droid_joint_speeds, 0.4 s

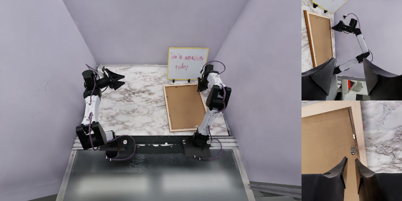R joints -12 120 97 -49 -2 -5, 432 -393 58, 30 -3 -95, -13 -99 -1, 18. L joints 14 71 58 -1 66 -73, 328 214 326, 61 -78 -12, 2 -13 99, 59. Camera -187 38 959, 49 -1 -87, 0 -100 1

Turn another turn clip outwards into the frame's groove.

[0.00, 0.00, 0.01, -0.01, 0.00, -0.02, 0.81, 0.00, 0.00, 0.00, 0.00, 0.00, 0.00, 0.31]
